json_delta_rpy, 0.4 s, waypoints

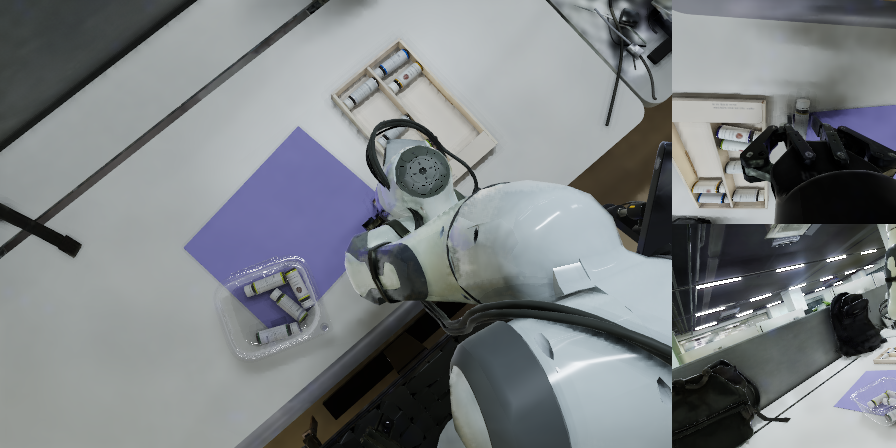R 401 -173 20, 0 1 -100, -2 100 1, 35. Camera 361 1 1001, 9 -8 -99, -66 -75 0

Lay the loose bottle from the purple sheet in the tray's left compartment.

{"arm": {"position": {"x": 0.6, "y": -0.4, "z": 0.0}, "rotation": {"roll": -0.4, "pitch": 0.0, "yaw": -0.5}, "grip": 0.00}}
